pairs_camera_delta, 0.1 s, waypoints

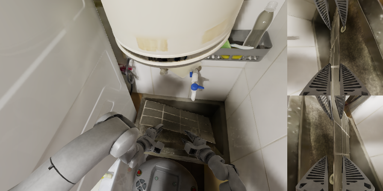R 265 256 955, -26 -22 94, 28 -95 -14, 45. L 112 209 964, 52 -23 82, -23 89 40, 26. Camera 978, -14 -55 -83

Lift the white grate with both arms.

R: position x=-7 y=-7 z=+26 rotation rx=+0.1 ry=+0.2 rz=-0.3 grip=+1 | L: position x=-1 y=-1 z=+1 rotation rx=-0.3 ry=-0.1 rz=+0.2 grip=-1
